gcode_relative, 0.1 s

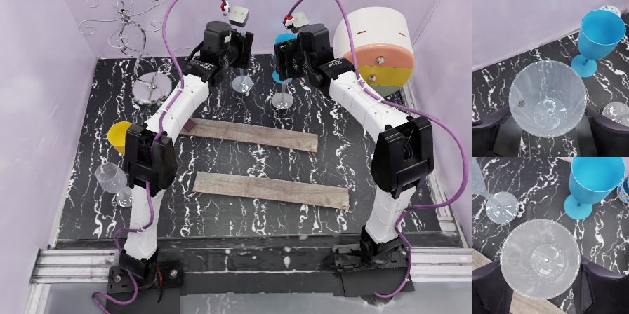R 512 -132 222, 82 27 -51, 32 -95 0, 52. L 572 -4 233, 83 -44 -35, -47 -88 0, 52. Camera -174 47 962, 47 -1 -88, -8 -100 -3

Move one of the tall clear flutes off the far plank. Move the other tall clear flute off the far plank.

T1 G91 G1 X5.4 Y-5.5 Z-9.1 A-0.2 B0.4 C-0.8 S40.9
T2 G91 G1 X7.0 Y-5.6 Z-8.3 A0.2 B0.1 C-0.2 S40.3
